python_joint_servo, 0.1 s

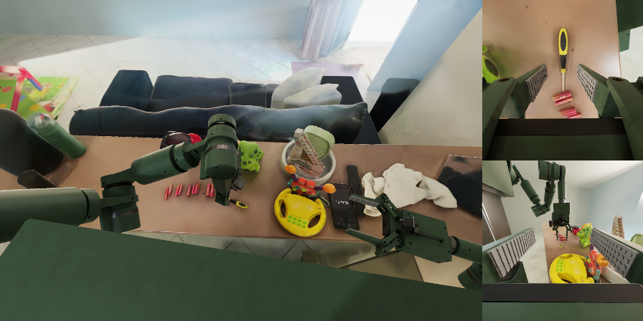R joints 84 -52 68 87 -44 64 -114, 333 -230 177, 19 98 0, 98 -19 0, 85. L joints -121 -105 158 -95 -26 117 28, 392 93 43, 0 0 -100, -95 30 0, 52. Torso joints 344. Base. Head 8 57. Camera 118 12 698, 54 8 -84, 15 -99 0
right.servo_j([1.468, -0.901, 1.178, 1.515, -0.770, 1.124, -1.996])
right.gripper.move(0.085)
left.servo_j([-2.104, -1.828, 2.763, -1.652, -0.452, 2.047, 0.486])
left.gripper.move(0.052)
torso.move(0.344)
base.move(0.000, 0.000, 0.000)
head.move(0.148, 0.998)

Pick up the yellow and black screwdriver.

left.servo_j([-2.069, -1.845, 2.748, -1.649, -0.405, 2.058, 0.512])
left.gripper.move(0.034)
head.move(0.147, 0.996)
